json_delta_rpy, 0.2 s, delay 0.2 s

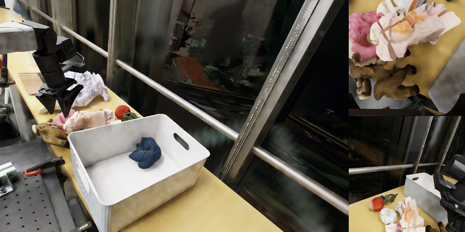R 366 238 175, 27 4 -96, 60 -79 13, 55. Camera 281 -387 560, 62 62 -49, 77 -60 22

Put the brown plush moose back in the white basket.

{"arm": {"position": {"x": -0.3, "y": -4.2, "z": -3.6}, "rotation": {"roll": -1.6, "pitch": 0.2, "yaw": 7.7}}}
